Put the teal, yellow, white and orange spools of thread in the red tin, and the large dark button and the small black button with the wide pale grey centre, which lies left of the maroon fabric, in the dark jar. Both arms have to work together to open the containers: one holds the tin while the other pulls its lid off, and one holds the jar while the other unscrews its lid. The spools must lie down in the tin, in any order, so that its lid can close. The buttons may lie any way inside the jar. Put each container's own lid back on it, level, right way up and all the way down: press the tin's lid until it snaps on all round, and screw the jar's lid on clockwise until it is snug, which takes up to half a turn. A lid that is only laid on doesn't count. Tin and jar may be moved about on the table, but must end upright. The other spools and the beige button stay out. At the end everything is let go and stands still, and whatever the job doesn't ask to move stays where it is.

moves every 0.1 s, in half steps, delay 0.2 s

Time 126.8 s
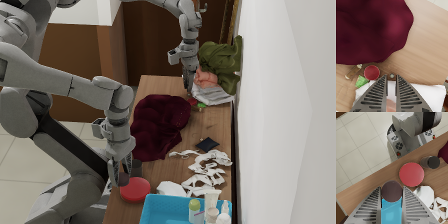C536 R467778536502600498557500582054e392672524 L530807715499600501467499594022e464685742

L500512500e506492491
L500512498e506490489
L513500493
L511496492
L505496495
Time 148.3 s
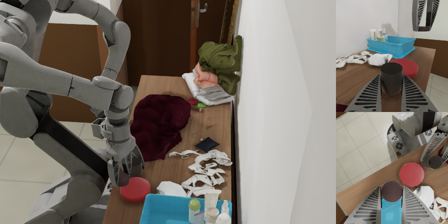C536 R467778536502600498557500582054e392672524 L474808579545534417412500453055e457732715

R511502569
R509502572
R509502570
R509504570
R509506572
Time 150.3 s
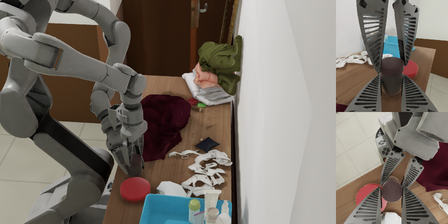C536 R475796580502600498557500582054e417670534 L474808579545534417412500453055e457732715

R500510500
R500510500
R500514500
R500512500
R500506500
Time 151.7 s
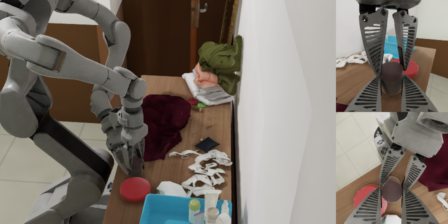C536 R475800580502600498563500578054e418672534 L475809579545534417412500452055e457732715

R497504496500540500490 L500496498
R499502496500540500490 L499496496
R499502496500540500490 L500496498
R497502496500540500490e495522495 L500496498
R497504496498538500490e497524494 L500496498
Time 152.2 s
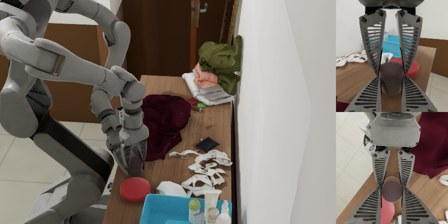C536 R475801580502600498586499551054e417674533 L475809579545535418412500452055e457732715

R495506497498540502490 L500496498
R495506497500540502490 L500496498
R497504496500540500490 L500496498
R497504496500540500490 L499496496
R495502495500538500490 L499496496
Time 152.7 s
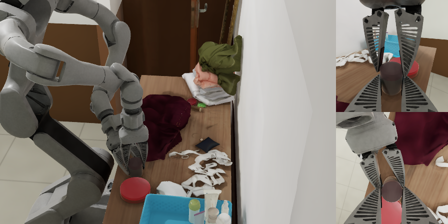C536 R476801580501600497598500518054e418678533 L475810580545535418412501452055e457732715

R495502495498538502490 L500496498
R495502495498540502490 L498496498
R495506497500540500490e502536502
R495508497500540500490e502540502
R493510495500538502490
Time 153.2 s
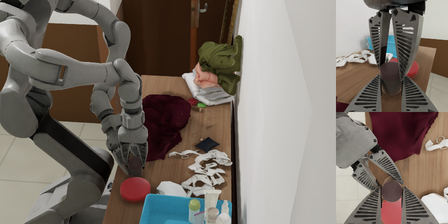C536 R476801580500600497598500483054e419683534 L475809579545535418412500452055e457732715

R493508495500538502490
R493506495498530502490
R493508495498520502490
R495506497500516502490e505496503
R495504497500516502490e505488503
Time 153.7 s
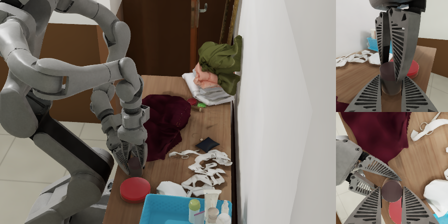C536 R476801580499600498589500454054e420690534 L475809579545535418412501452055e457732715

R501494496500516500490 L504492497
R501494496498514498490 L506492497
R500500500500500500490 L504496499
R500500500500500500490
R500496500
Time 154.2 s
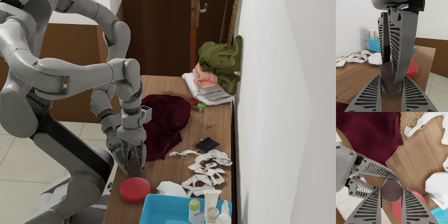C536 R475801580499600497583500444054e421690535 L474809579544535417412500453055e457732715

R498496500
R498496500
R498494500
R496492501
R496494503
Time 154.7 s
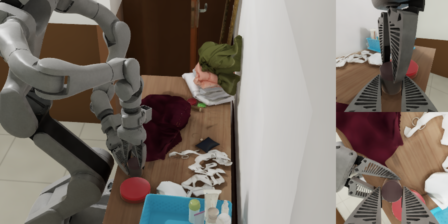C536 R475800580499600497583499444054e421691535 L474809579544535417412500453055e457732715

R496496503
R496496503
R496496503
R496504503502504502490 L500510502
R496514503502508502490 L500518502
R496514503502506502490 L500520502
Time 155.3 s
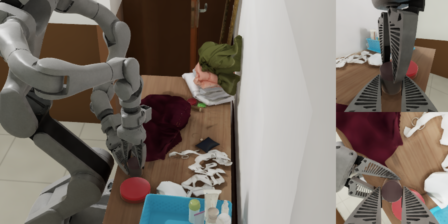C536 R475800579499600497582499443054e421690535 L474808579545534417412500453055e457732715

R494510503e507478503 L498514502
R497504505502502502522e507474503 L498510502502498502521
R505494503500500500522 L504502501500498500521
R500500500500500500515 L500500500500500500515
R500500500
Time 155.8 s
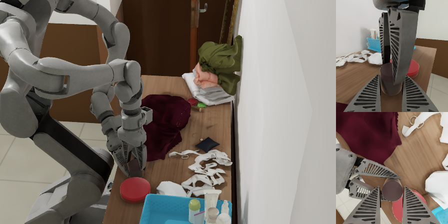C536 R476802579499600497580499441065e421690535 L475810579545534417412500452065e457733714

hold
hold
hold
R500486502
R502470502
R504446501 L494502511
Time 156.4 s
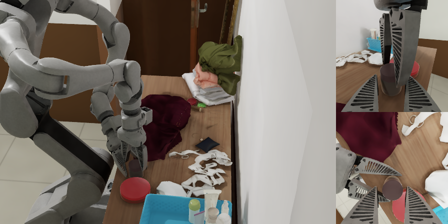C536 R475801579499600497580499441072e421689535 L475810579545534417412500452074e457733715

R504432501e502442500 L488502523
R501440486e491438494 L481490540
R510448476 L477476549
R508462476 L484478544
R503480485 L491476530
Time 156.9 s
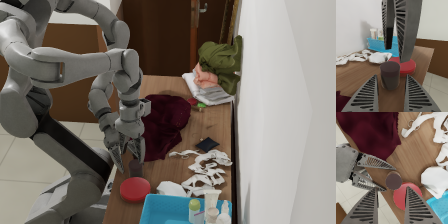C536 R474790577497600497580500441073e420681534 L471808583545534417412500453074e457732718

R504490489e494464499 L496474521
R502494489e496460503 L497476517e497492529
R518482497 L497482515e493496528
R510488500 L490492514
R504496499 L492496512
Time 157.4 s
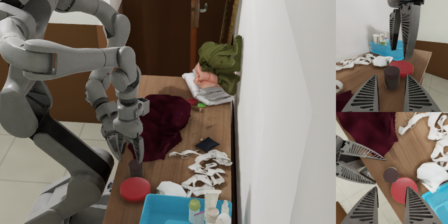C536 R473786573498600497580500441073e416674533 L469800589545533417412500452074e457728726

R502498498e501470506 L498496511
R504498497e501464508 L500494508
R518486501 L498494509
R510492500 L498494509e491504516
R502496500 L500496508e489506518
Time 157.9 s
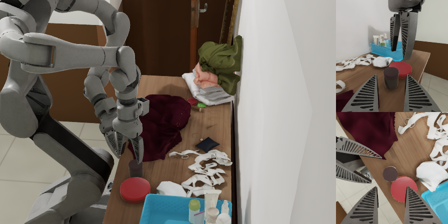C536 R473785572498600497580500441073e416669533 L468797591545533417412499452074e457727729

Re503484506 L491508508
Re503484506 L493510505
R511496504 L496506503
R507498503 L496506501
R503500504 L496506501
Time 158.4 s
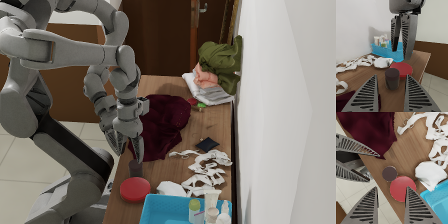C536 R473785572498600497581499441073e416667533 L468796592545533417412500452074e456727731

L496506501
L496504501
hold
hold
hold
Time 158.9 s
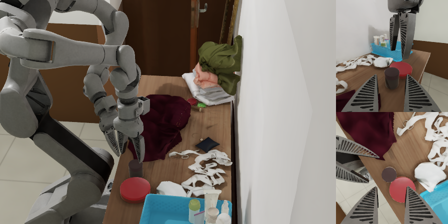C536 R474785572499600497581499441073e416667534 L468796592545534417412500452074e456727731

hold
hold
hold
hold
hold
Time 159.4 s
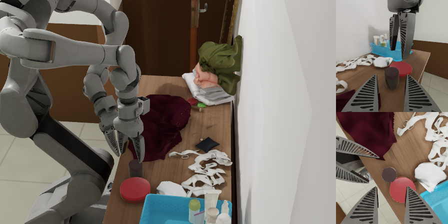C536 R474785572499600497581499441073e416666534 L468796592545534417412500452074e456728731

hold
hold
hold
hold
hold
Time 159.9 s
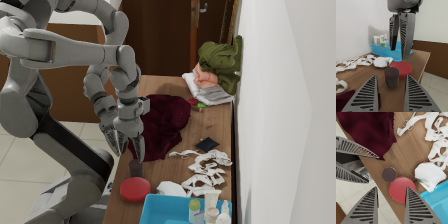C536 R474785572499600497581499441073e416666534 L467796592545534417412500452074e456728731

done
